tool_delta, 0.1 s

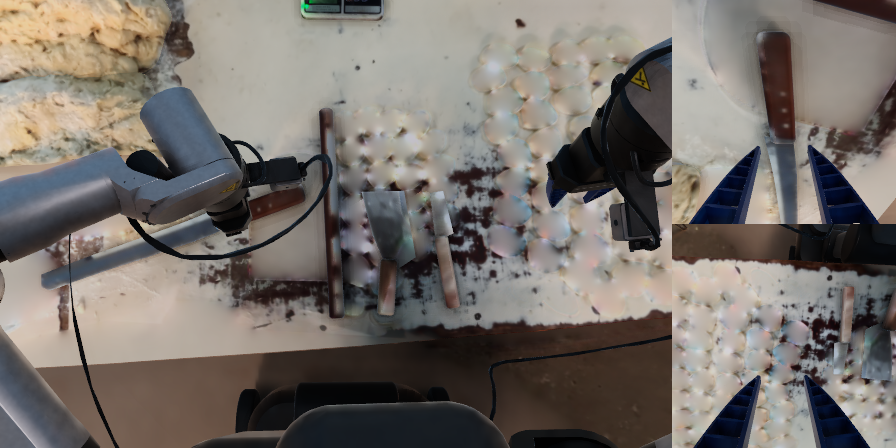R 323 690 178, 3 98 -19, -99 1 -13, 43. L -160 818 193, 0 100 0, 31 0 -95, 47. Camera 892, 0 98 20, 100 0 0

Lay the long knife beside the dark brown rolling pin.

R500500500500500500501 L496501500500500495501
